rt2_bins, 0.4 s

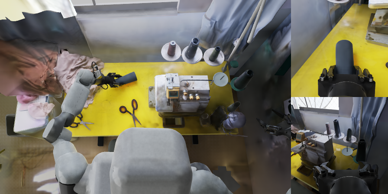R 290 -575 370, 71 39 -58, 48 -88 -1, 89. L 594 130 26, 28 -69 -67, -93 -38 0, 53. Camera 25 -30 1363, 32 1 -95, 2 -100 0

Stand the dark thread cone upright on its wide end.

0 128 128 128 128 128 128 0 128 128 132 128 128 128 125
